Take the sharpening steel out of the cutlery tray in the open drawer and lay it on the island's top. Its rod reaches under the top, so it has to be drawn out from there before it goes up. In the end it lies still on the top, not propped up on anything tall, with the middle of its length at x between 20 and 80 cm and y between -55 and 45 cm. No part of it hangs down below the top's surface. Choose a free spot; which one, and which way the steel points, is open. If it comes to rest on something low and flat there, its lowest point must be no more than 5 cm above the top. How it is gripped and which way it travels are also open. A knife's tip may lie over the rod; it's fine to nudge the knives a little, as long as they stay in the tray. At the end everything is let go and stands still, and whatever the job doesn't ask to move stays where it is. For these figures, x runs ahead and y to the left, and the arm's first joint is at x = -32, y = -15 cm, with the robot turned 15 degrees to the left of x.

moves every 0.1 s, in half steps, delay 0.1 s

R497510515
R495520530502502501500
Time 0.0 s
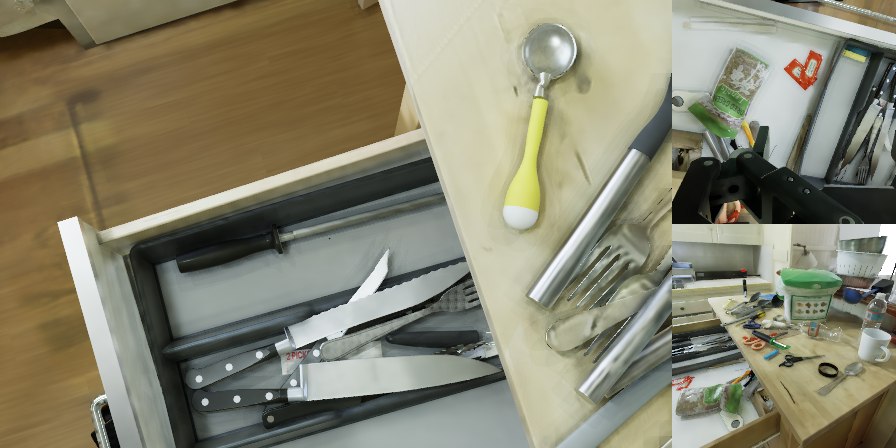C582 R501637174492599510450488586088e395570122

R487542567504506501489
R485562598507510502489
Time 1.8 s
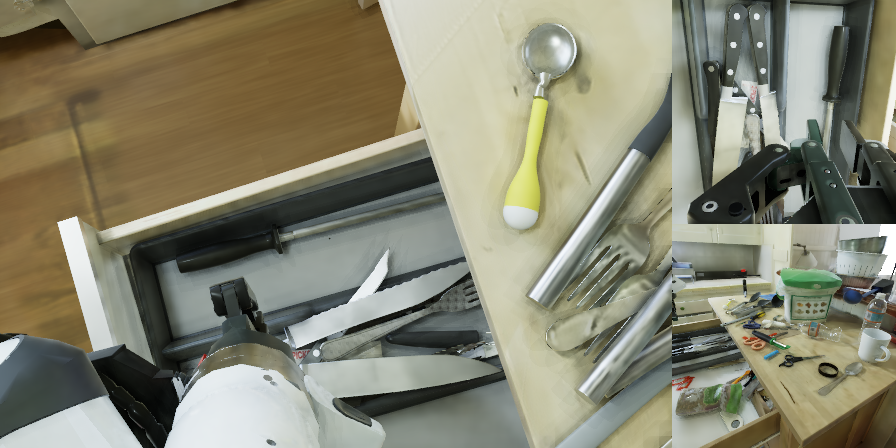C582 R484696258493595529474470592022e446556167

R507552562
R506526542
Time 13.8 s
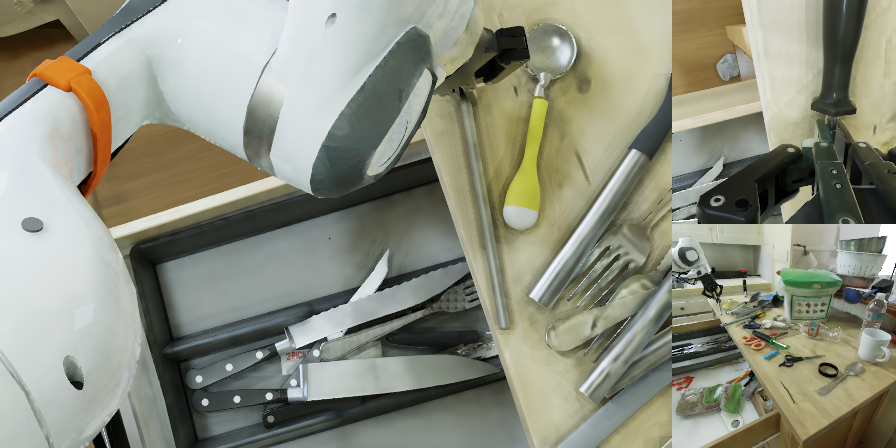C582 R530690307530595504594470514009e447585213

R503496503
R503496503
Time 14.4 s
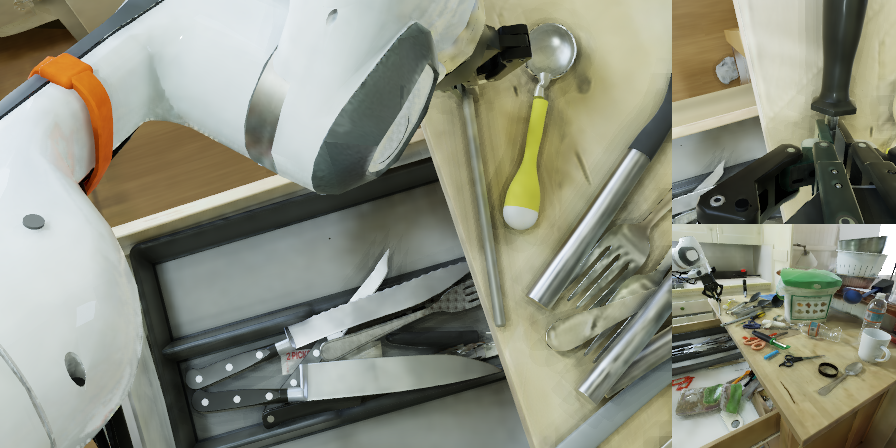C582 R530690308530595504595470511009e447585213

hold
R500498498498500500519
R500498498498500500519
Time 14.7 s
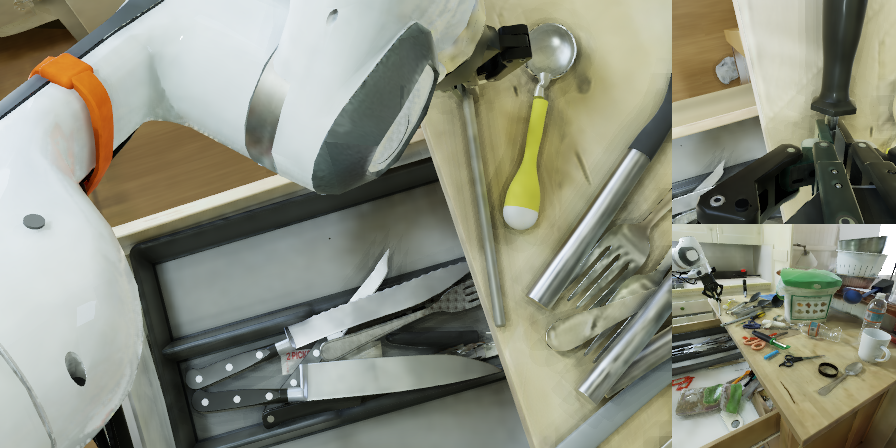C582 R530690308530595504595470511009e447585213

R500498498498500500519
R499502496498500500510
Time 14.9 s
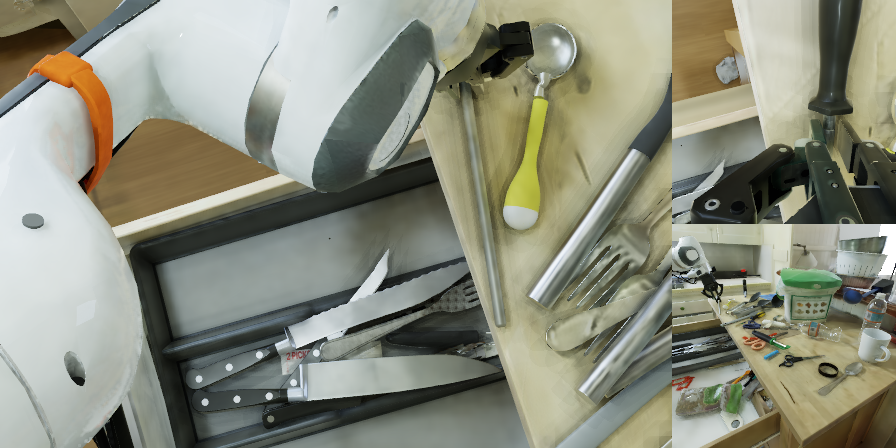C582 R530690308530595504595470511022e447585213

R499504494
R501504496
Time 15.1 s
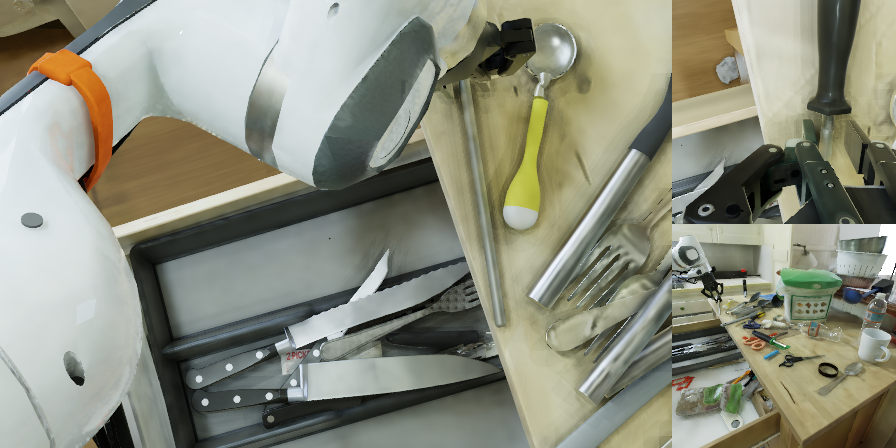C582 R530689308530595503595470511028e447585213

R501504496
R501504498
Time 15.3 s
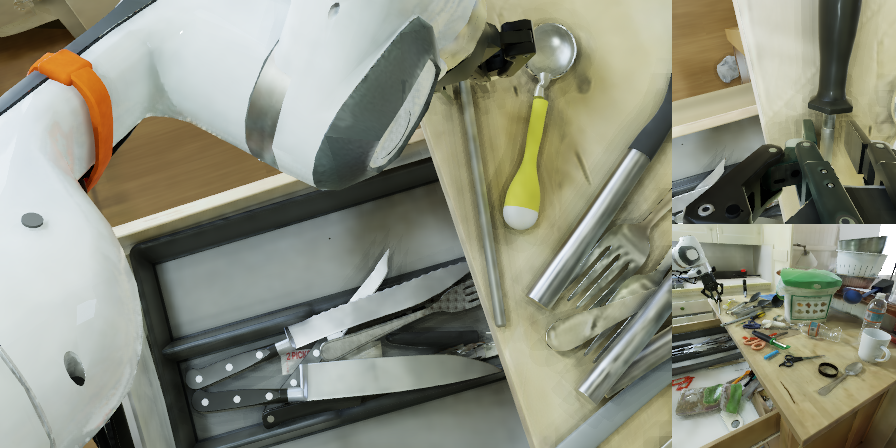C582 R530690308530595503595470511028e447585213

hold
hold
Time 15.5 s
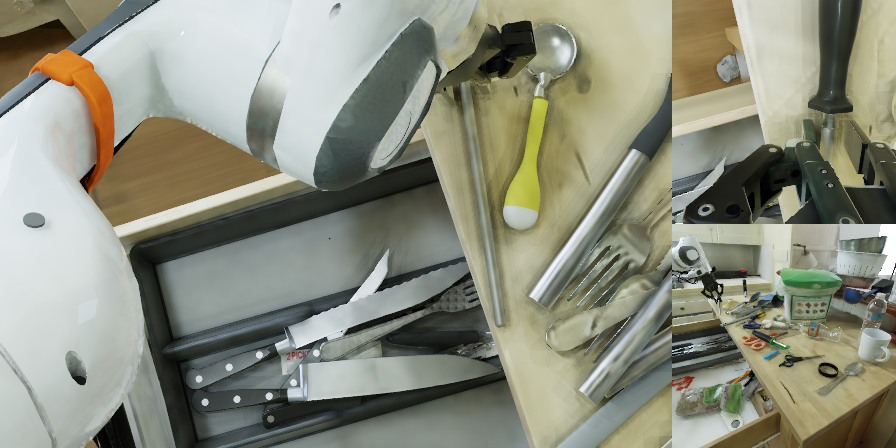C582 R530690307530595503595470511028e447585213

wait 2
R493484498
R489468498
R476428495
R464388494
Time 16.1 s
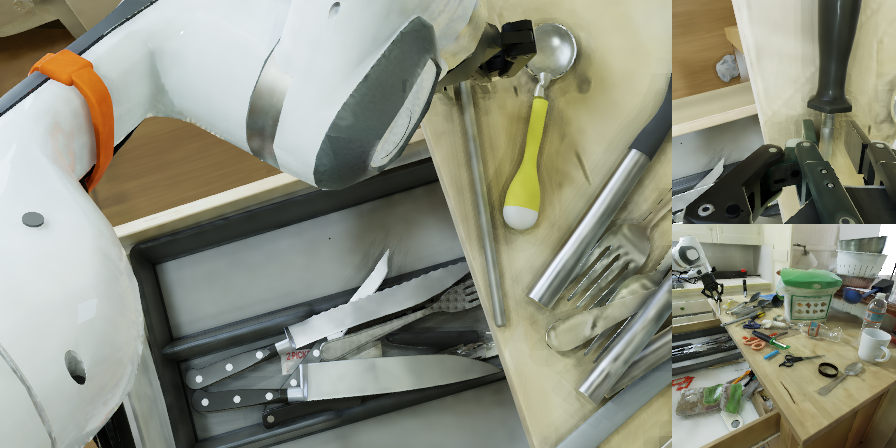C582 R530688308530595503595470512028e447585213

R453358491502500500513
R447344486502502501513
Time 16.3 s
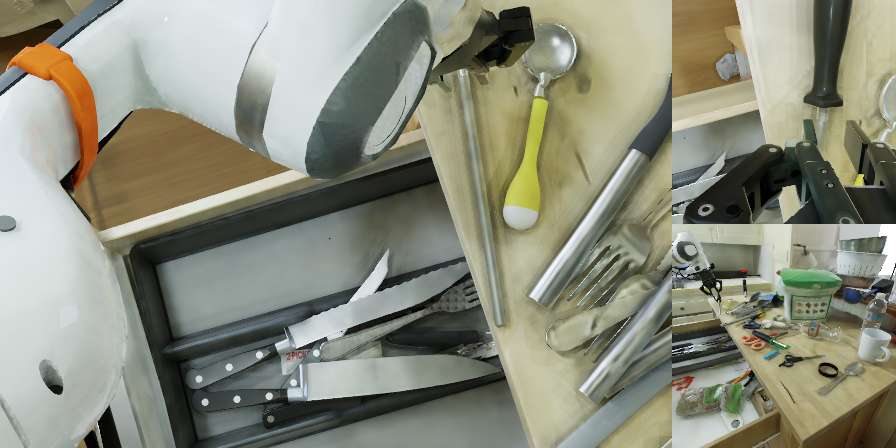C582 R528680309530595503594469513030e446581210

R453370483500502502515
R462400480500502502506
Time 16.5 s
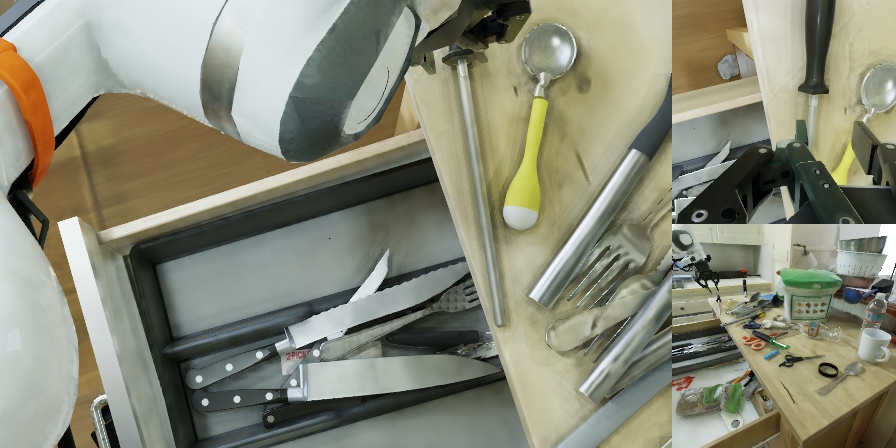C582 R525671309530595503594470512040e445578207

R477442483
R488474484
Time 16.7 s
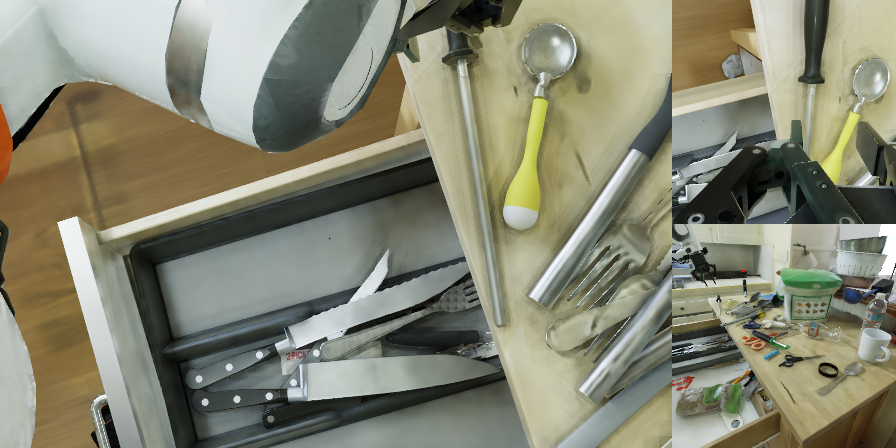C582 R522662308529595504595470512045e444575204

R495492487
R495496489
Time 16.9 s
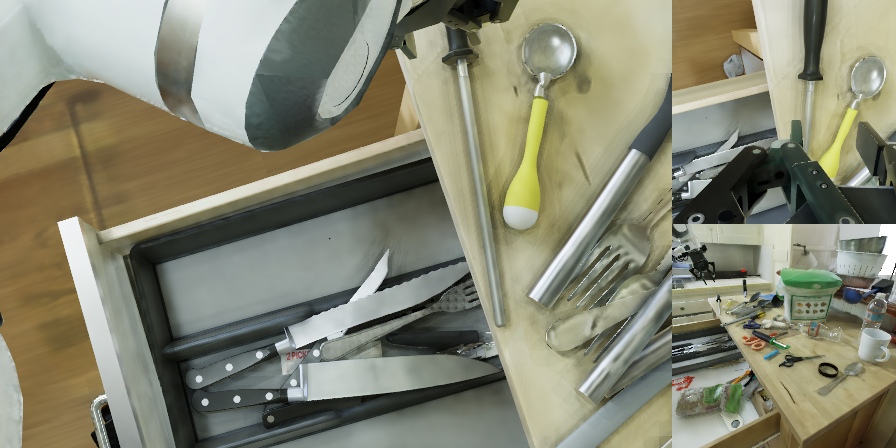C582 R522662308529596504595470512045e444574203

R495496489
R495496489
R496496491
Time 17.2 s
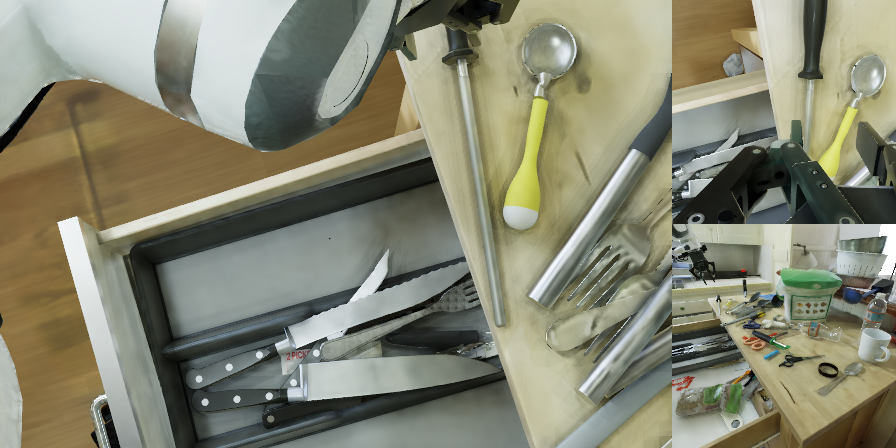C582 R522662307530595503595470512045e443574203

R494498491
R494496493
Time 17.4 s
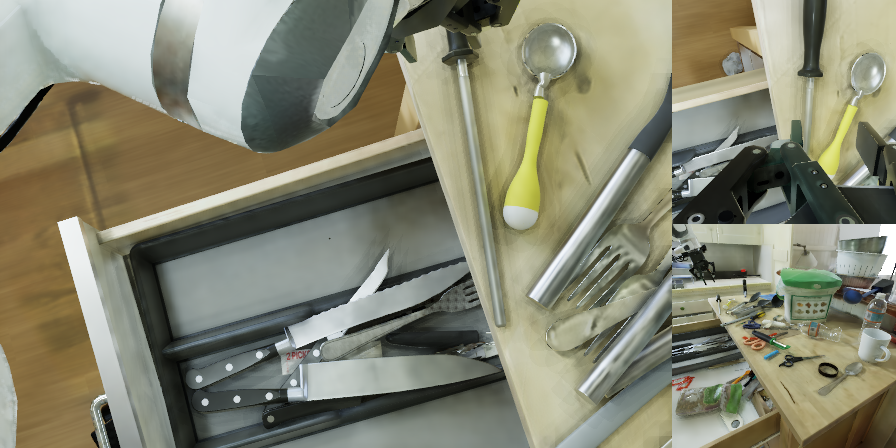C582 R522662307530595503595470512045e443574203

R497496495
R497496497
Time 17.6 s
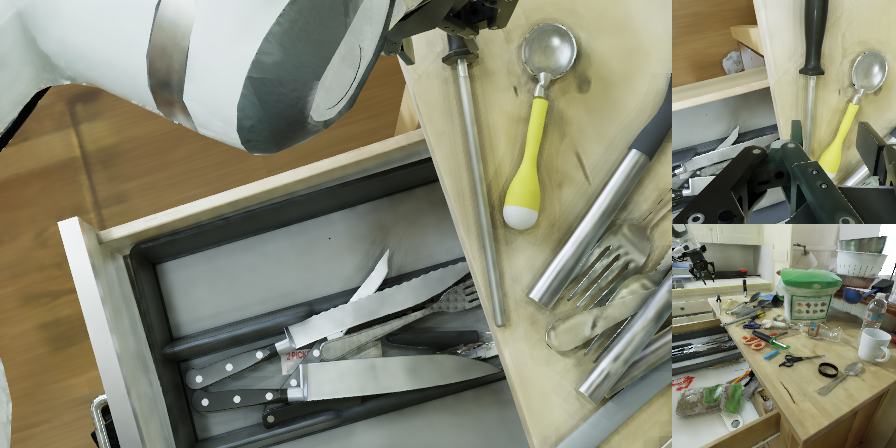C582 R521662307530595503595470512045e443574203

hold
hold
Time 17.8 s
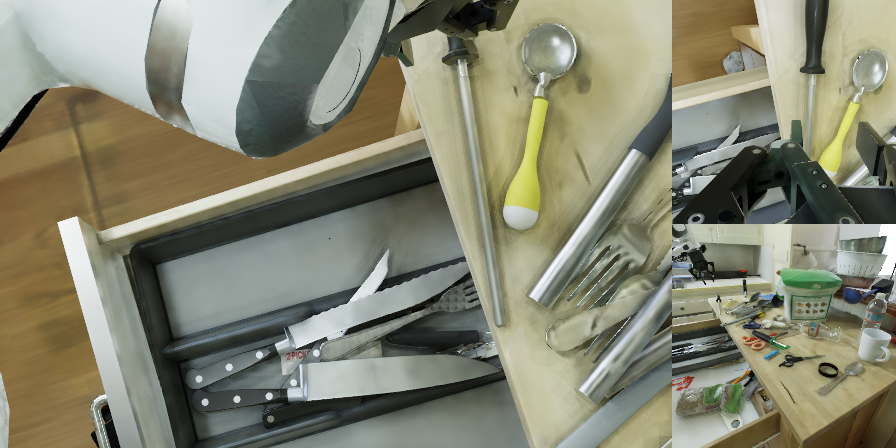C582 R521661306530595503595470511045e443573202

hold
hold
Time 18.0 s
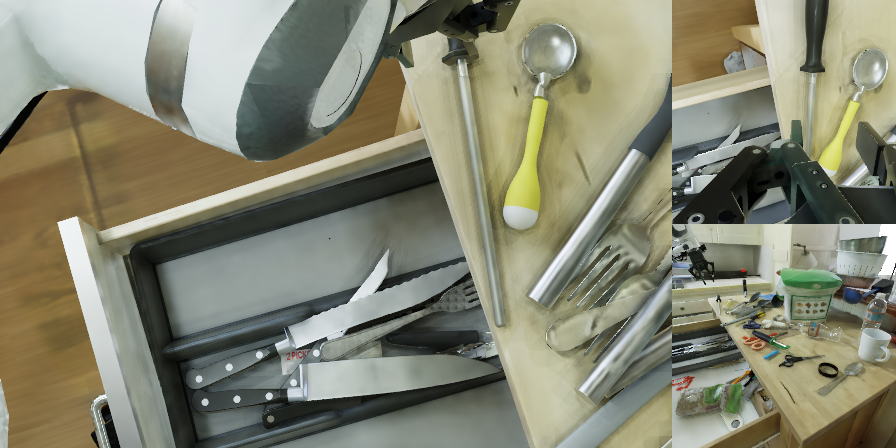C582 R521661306530595503595470511045e443573202

R501502504
R501502504
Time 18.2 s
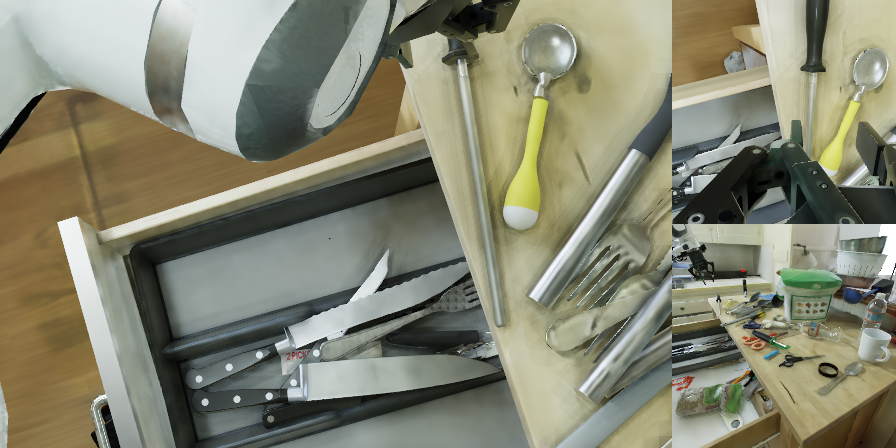C582 R521661306530595503595470511045e443573202

R501502504
R501500504
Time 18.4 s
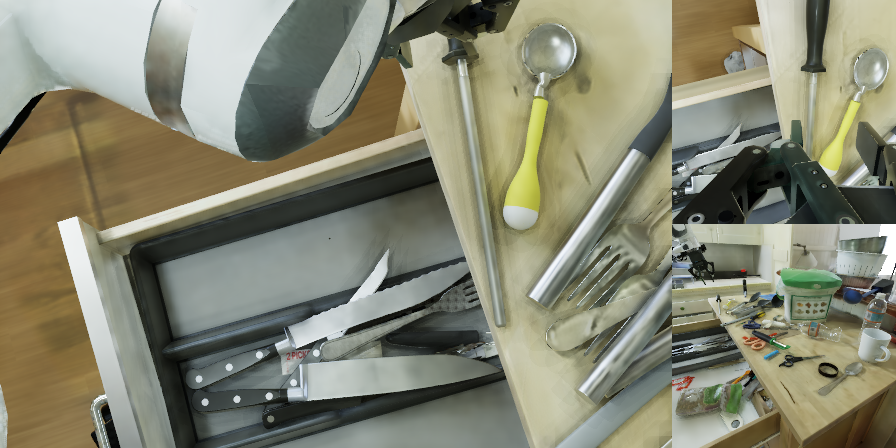C582 R521661306530595503595470511045e443573202

R501500504
R503500503
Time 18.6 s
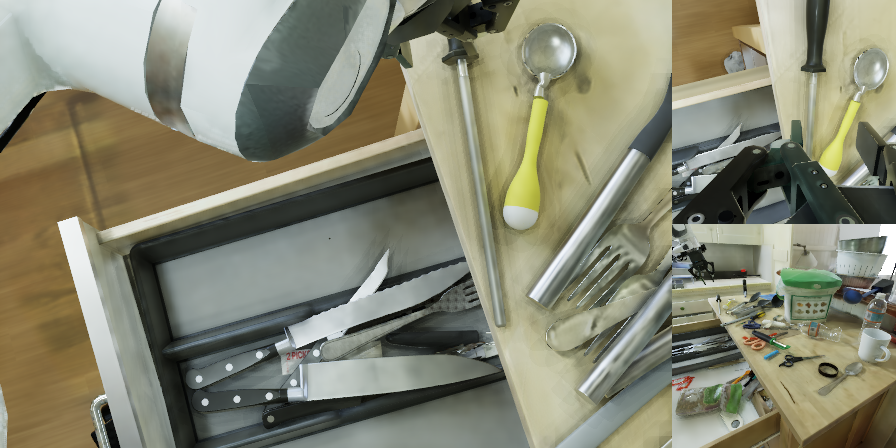C582 R521661306530595503595470511045e443573202

R503500503
R503500503
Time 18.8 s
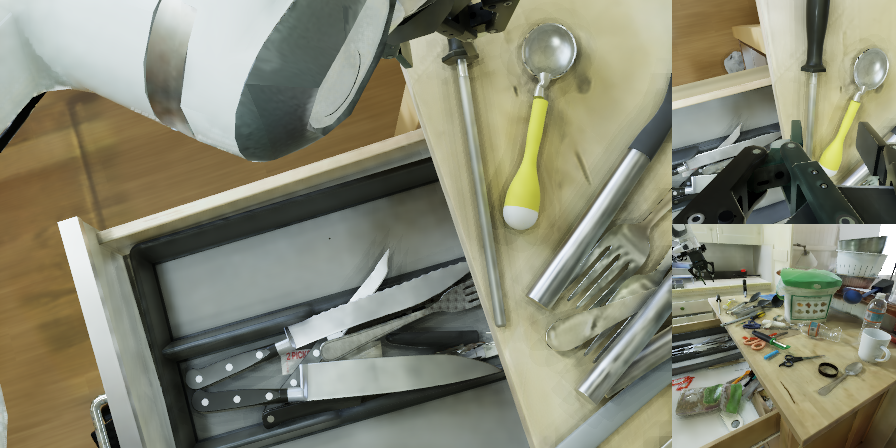C582 R521661306530595503595470511045e443573202

R503500503
R503500503
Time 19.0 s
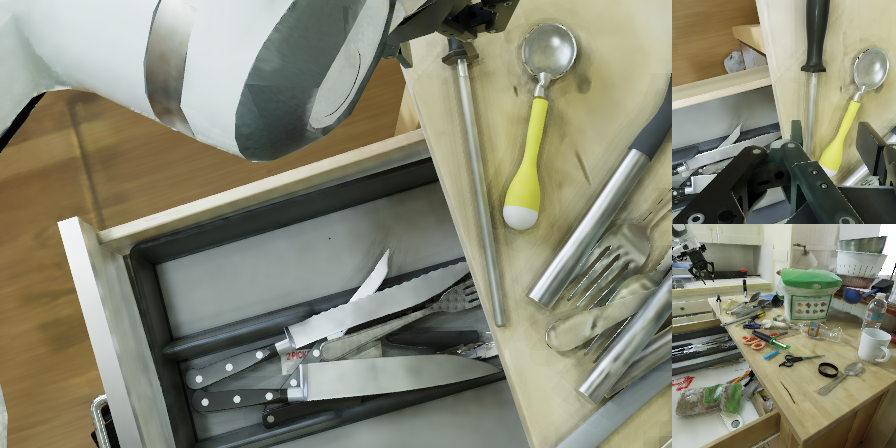C582 R521661306530595503595470511045e443573202

R503500503
R503502503
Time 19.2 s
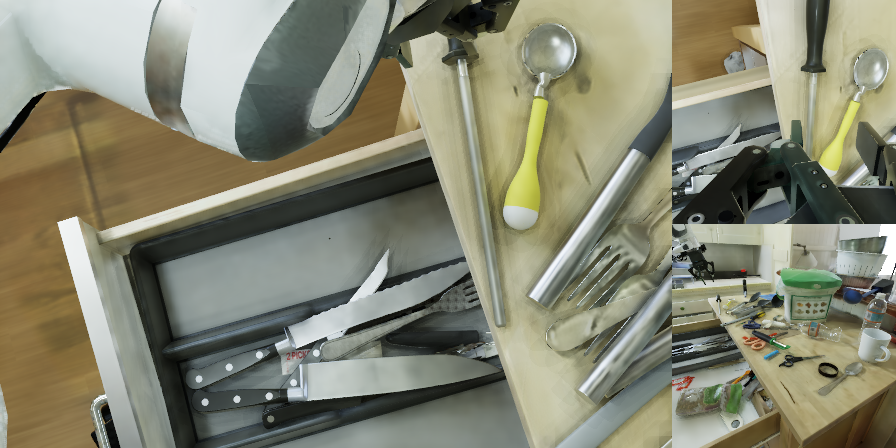C582 R521661306530595503595470511045e443573202

R503502503
done
